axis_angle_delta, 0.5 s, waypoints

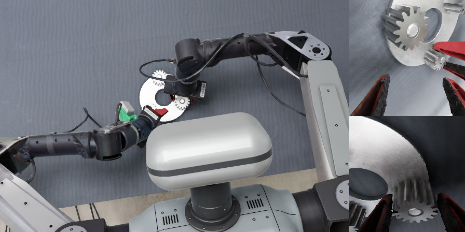R 329 -9 33, -24 9 -97, -36 -93 0, 42. L 280 60 62, 29 -54 -79, 59 -55 59, 55. Camera 78 59 1314, 16 -3 -99, -18 -98 0

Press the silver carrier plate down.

right position: 0.0 0.0 -0.1; gripper: 5.5
left position: 0.9 -0.6 -0.8; rotation: 0.18 -0.20 0.96 0.5; gripper: 0.0
